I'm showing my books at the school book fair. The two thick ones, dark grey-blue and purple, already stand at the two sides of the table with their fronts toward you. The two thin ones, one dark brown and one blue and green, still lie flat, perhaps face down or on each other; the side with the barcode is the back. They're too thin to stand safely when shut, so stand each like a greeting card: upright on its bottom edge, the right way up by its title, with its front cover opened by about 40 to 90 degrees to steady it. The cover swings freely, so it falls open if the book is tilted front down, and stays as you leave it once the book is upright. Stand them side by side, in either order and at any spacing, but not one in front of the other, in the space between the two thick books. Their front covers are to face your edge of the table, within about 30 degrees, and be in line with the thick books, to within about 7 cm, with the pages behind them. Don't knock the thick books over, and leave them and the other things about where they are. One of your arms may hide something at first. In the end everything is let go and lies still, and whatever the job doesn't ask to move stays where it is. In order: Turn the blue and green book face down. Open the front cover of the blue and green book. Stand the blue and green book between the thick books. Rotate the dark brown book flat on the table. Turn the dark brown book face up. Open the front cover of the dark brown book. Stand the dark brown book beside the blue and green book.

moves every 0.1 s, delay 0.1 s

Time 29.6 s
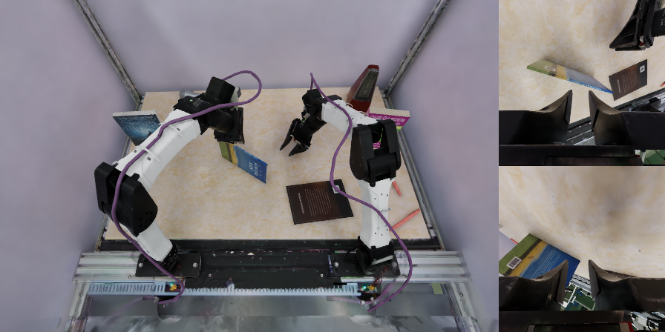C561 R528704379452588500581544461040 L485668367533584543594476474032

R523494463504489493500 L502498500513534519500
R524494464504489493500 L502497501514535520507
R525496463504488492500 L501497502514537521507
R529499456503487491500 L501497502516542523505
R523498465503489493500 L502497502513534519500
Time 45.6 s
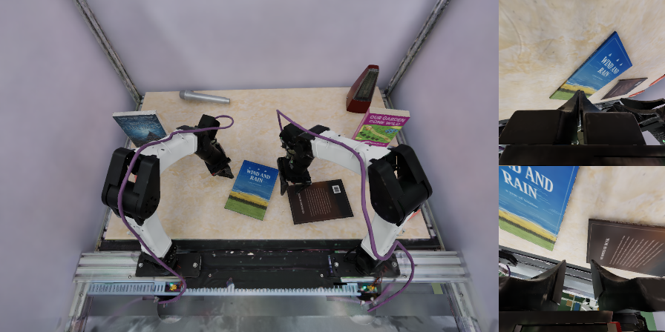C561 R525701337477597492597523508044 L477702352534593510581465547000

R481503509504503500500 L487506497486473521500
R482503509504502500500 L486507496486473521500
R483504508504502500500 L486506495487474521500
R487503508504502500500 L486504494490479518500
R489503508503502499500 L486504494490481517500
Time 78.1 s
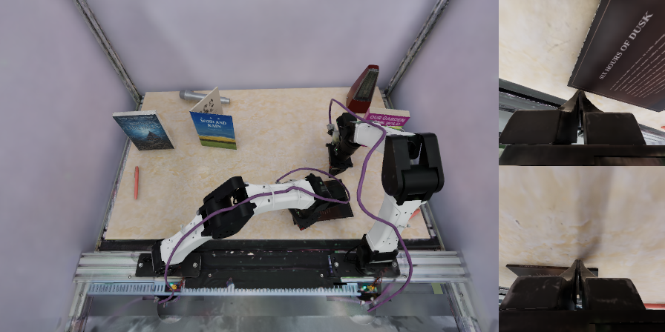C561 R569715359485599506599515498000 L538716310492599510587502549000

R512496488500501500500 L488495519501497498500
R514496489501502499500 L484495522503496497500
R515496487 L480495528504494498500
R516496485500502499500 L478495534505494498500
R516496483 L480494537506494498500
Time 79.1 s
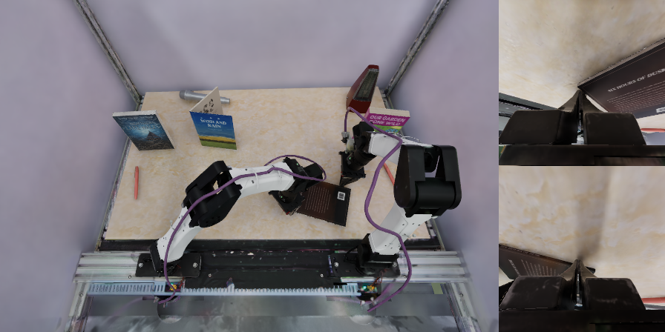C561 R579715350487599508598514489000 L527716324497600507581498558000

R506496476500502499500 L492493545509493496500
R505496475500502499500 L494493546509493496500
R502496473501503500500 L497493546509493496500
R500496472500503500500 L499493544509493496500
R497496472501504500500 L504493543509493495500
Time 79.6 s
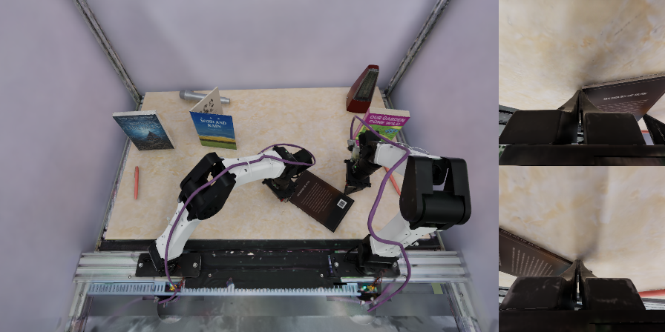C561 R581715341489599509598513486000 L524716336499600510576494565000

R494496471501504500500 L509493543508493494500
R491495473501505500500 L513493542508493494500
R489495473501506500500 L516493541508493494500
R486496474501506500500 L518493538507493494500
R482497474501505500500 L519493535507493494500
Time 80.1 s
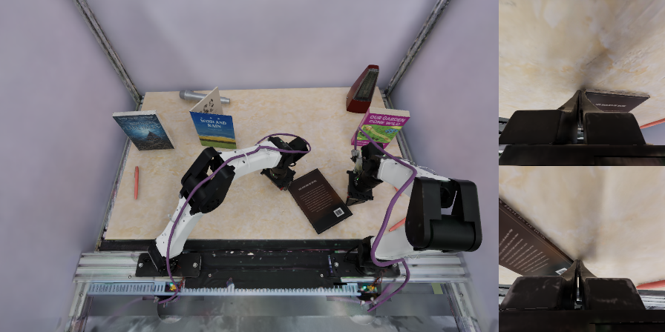C561 R580715330490599510597512480000 L526716348503599514571488569000

R480496476501505500500 L520493532506492495500
R479496478501505500500 L521493530506491495500
R480497481500506500500 L520493526505491495500
R481497482499506501500 L518494521504492496500
R483498484499506501500 L515494516504492497500
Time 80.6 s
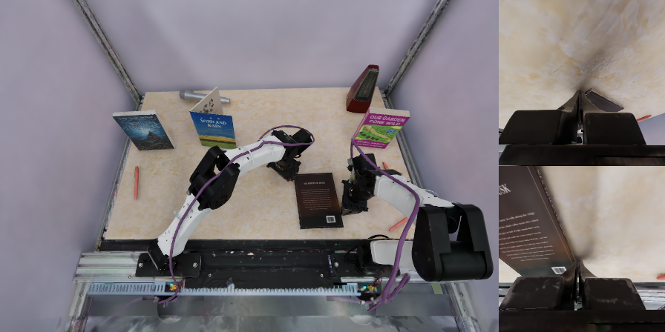C561 R573714322492599513597511477000 L533715356507598519566481573000

R484498485499505501500 L514494515503493497500
R488497489499504501500 L509494511503494498500
R492497492499503500500 L505494509502495499500
R498496495 L501493507502496499500
R501495494 L498491507502497499500
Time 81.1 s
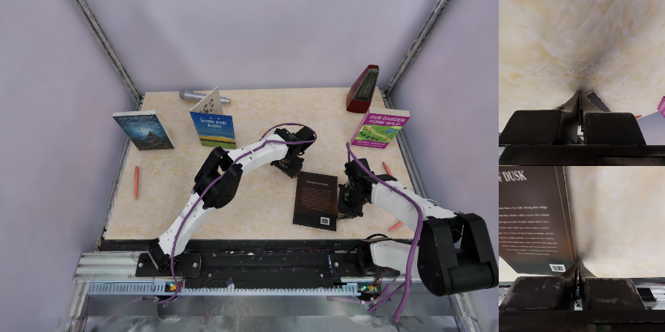C561 R570714319492599513596511474000 L535715359508598520563479575000

R505489494 L494485508502497499500
R508484493 L492479508502497499500
R506478500497498504517 L490472501500498496500
R502473507495496507517 L490465494498499493500
R498473521495494509528 L490464483497500491500
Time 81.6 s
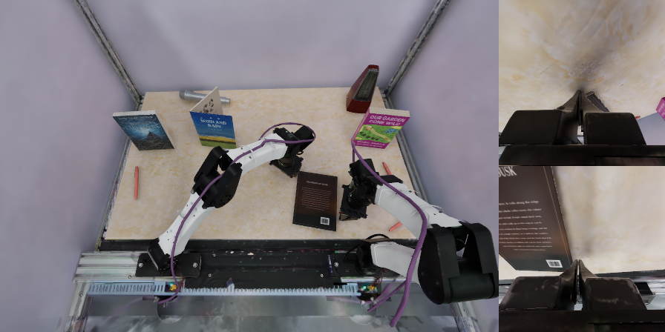C561 R573711318491599511595511471015 L533715358507598518562481576000

R494477528495493510514 L494463477498501489500
R493484527495492510518 L499466477499501488500
R493488525496493509509 L503470480501501488500
R493489522498494507507 L506474486502500488500
R494490515499496506500 L509477491503500490500
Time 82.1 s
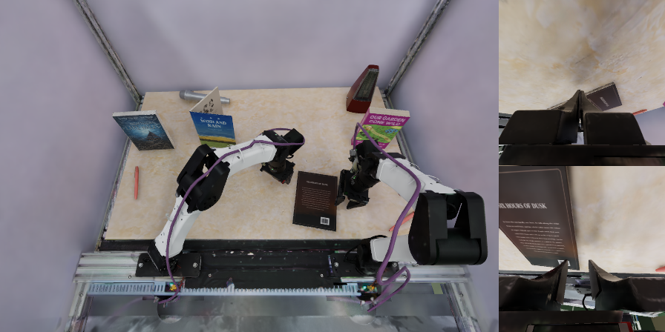C561 R572707329483598504595517474037 L526711349512599511562484577000

R494491513500496505507 L511477493503500491500
R495491512500497505507 L512477495504499491500
R495492513500497504505 L509477493503499492500
R495491514500498504500 L508477493503499492500
R495491513500498504500 L508476494503499492500
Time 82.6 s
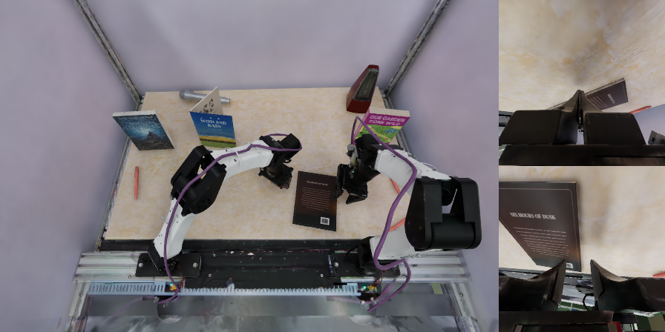C561 R572707333481598503595519476044 L526712345514598510562483577000

R495491513500498504500 L508477494503499492500
R496492512500498504500 L508478494503499492500
R496492508500498503500 L509478497503499493500
R496492506500498503500 L510478500504498493500
R496491504500498503500 L511477502504498493500
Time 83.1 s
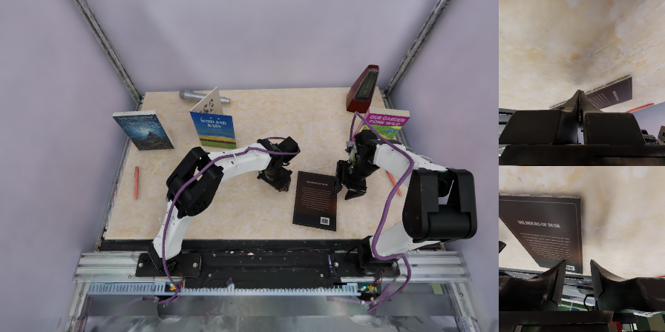C561 R571707336480598502595520476044 L525712342516598510562482576000

R496491504501498503500 L510478502504498494500
R496492503500498503500 L509478502503499494500
R496492503501498503500 L509478502503499494500
R496493503 L508480502503499495500
R497495501 L506485502502499496500
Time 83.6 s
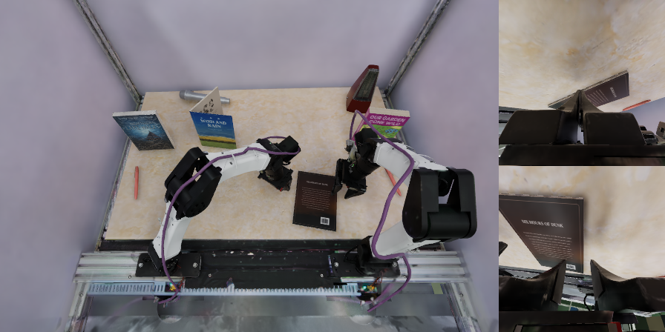C561 R571706337478597503595522478044 L527707343520597512560478577000

R498497500 L504494501
hold
L500503501
L500503501
L500503501
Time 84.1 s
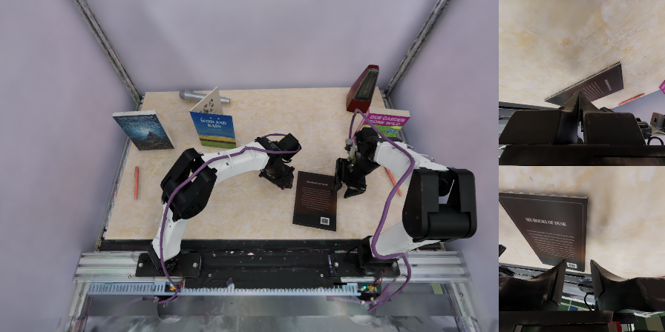C561 R570705337476597502595523478044 L528705343522597513559476577000

L500503501
L500503501
L500503501
L500502501
L500503501
L500502501
L500502501
L500502501
L500502501
L500502500
L500502500
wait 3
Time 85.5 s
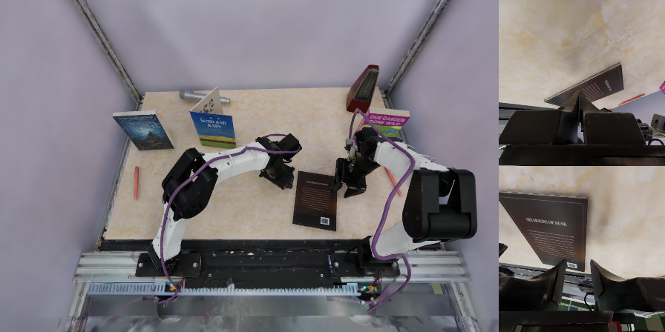C561 R570705337476597502595523478044 L528706343521597513560476577000

R499505496 L499505495
R498509492499499500500 L499510490500499500500
R497513488 L498516485
R496517484499499500500 L496520480500498501500
R497521486 L497520483
R497522491 L499518491
R497521497 L500514499502498499500
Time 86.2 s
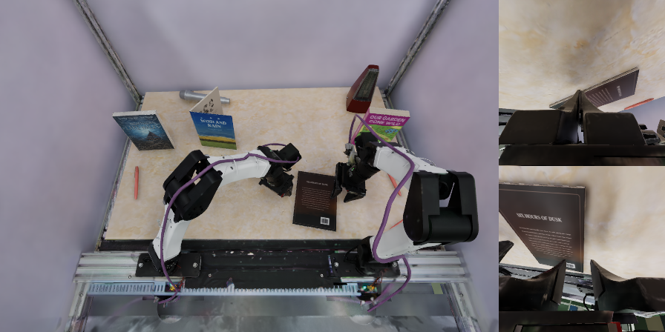C561 R570708333476597502595523478044 L528713338521597511560478577000

R497519498 L499513501502498499500
R494516498 L497511500
R491515496 L495511498
R487514495497499500500 L493510497
R485514495497499499500 L493509497
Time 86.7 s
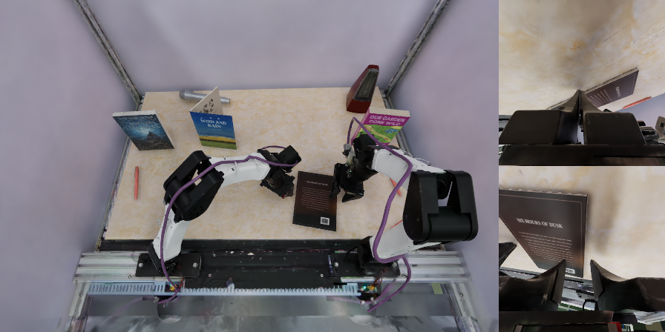C561 R569710335476597505595524480044 L529714339524596514558475577000

R484513495496500499500 L492509497500499503500
R484512495497501499500 L492509496500499503500
R485511497497502499500 L493508497500499503500
R485511498497502499500 L496504499
R485511499497502499500
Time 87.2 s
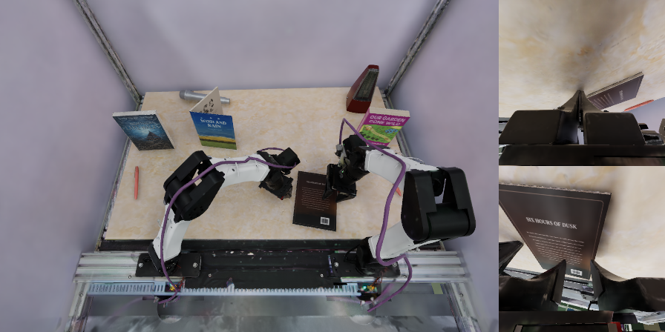C561 R563711335476597503595524481044 L528716338522597513558476578000

R485510500
R486509502
R486507504
R489507505
R492506505
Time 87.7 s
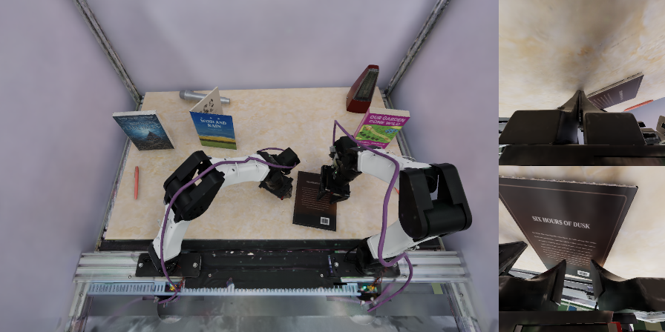C561 R558712334476597501595524480044 L528716338522597513558476578000

R495505505
R497504504
R497503503
R497503502
R496500501
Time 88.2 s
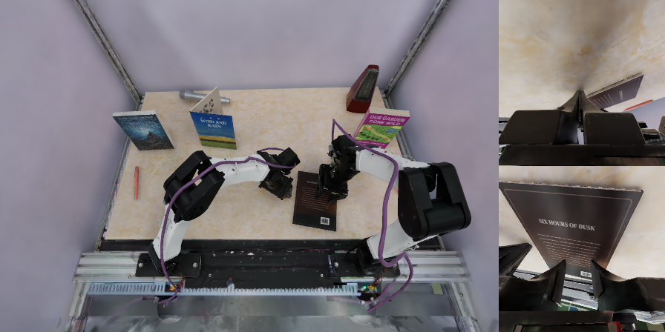C561 R557711335476597502595524479044 L528716338522597513558476578000

R496496501
R496490501
R496486499
R495481498
R494477497
